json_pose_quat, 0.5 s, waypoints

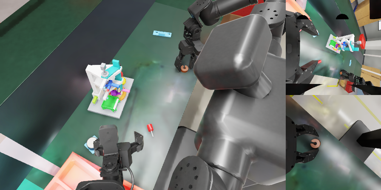R 230 -418 13, -12 12 -99, 72 70 0, 61. L 297 136 190, 40 -58 -71, -82 -57 0, 108. Camera 101 321 886, 25 -46 -85, -88 -47 0
{"right": {"position": [0.230, -0.418, 0.013], "rotation": [0.078, -0.388, -0.918, -0.033], "gripper": 0.061}, "left": {"position": [0.297, 0.136, 0.190], "rotation": [0.177, 0.821, -0.426, 0.338], "gripper": 0.108}}

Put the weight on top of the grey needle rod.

{"right": {"position": [0.230, -0.416, 0.013], "rotation": [0.077, -0.386, -0.919, -0.040], "gripper": 0.000}, "left": {"position": [0.298, 0.136, 0.189], "rotation": [0.179, 0.819, -0.427, 0.339]}}
